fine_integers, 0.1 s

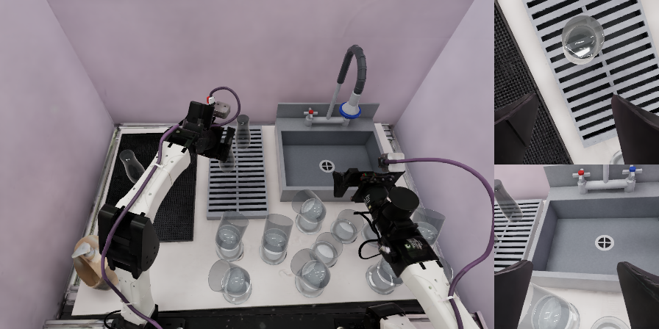R 345 -246 273, 98 13 -13, 11 -98 -15, 85. L 481 136 201, 64 -23 -73, -35 -94 0, 72. Camera -85 46 934, 57 -1 -82, 0 -100 1
34524,-24561,27313,-22328,180,-19317,8520,48144,13562,20093,27646,-4941,10979,7152

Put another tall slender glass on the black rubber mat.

34524,-24561,27316,-22317,180,-19327,8520,49207,13079,19910,27460,-4664,11508,7162
